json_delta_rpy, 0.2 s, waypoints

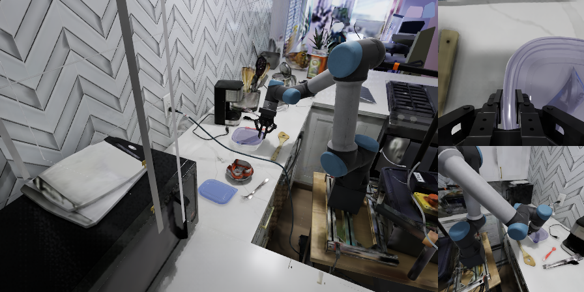R 481 -73 76, 7 35 -93, 99 11 11, 14. Camera 159 1153 875, 35 -74 -57, -90 -43 0

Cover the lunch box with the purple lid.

{"arm": {"grip": 0.32}}
